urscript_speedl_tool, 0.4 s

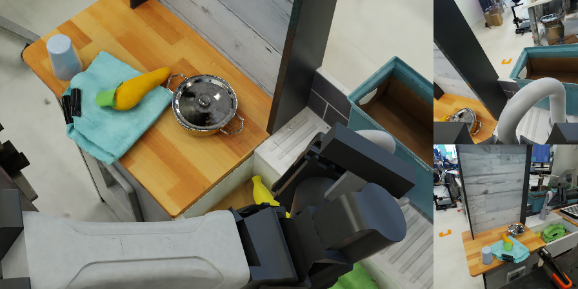R 116 671 325, 25 36 90, 87 33 -38, 29. Camera 822, 0 88 47, 100 0 0

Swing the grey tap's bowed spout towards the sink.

speedl(in_tool([0.000, 0.000, 0.001, 0.00, 0.00, 0.00]), a=5)
rq_move(185)
